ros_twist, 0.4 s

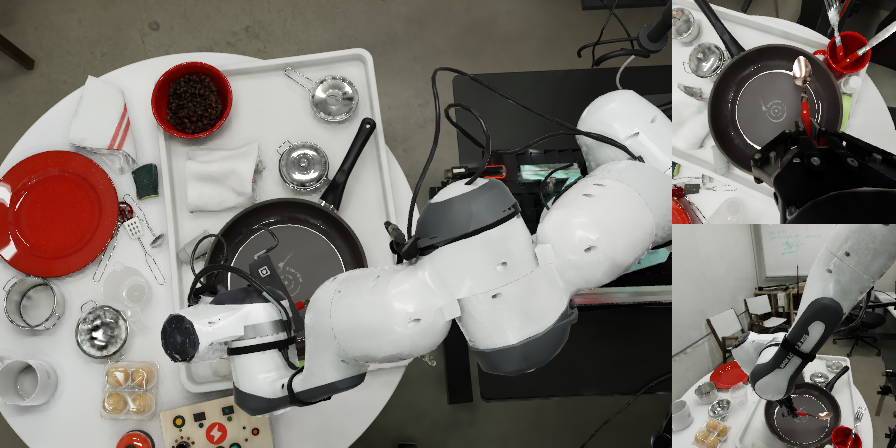R 532 95 116, -36 -17 -92, -38 92 -2, 16. Camera 444 244 1497, -2 -22 -98, -100 8 0

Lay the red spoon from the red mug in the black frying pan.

twist: {linear: {x: 0.011, y: -0.003, z: -0.095}, angular: {x: -0.11, y: 0.32, z: 0.08}}
gripper: {position: 0.001}
